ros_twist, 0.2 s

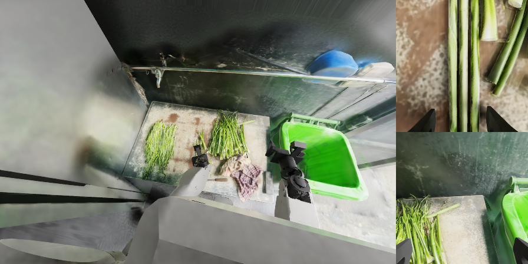R 439 -253 347, 93 -1 -38, -2 -100 -1, 89. L 374 129 14, 40 22 -89, 47 -88 -1, 44. Base. Head 13 66. Camera 140 75 943, 42 10 -90, 22 -97 0

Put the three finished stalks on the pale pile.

right_twist: {linear: {x: 0.000, y: 0.000, z: 0.000}, angular: {x: 0.00, y: 0.00, z: 0.00}}
right_gripper: {position: 0.089}
left_twist: {linear: {x: -0.003, y: 0.014, z: 0.000}, angular: {x: 0.05, y: 0.02, z: 0.02}}
left_gripper: {position: 0.013}
cmd_vel: {linear: {x: 0.000, y: 0.000}, angular: {z: 0.00}}
head: {pan: 0.00, tilt: 0.00}
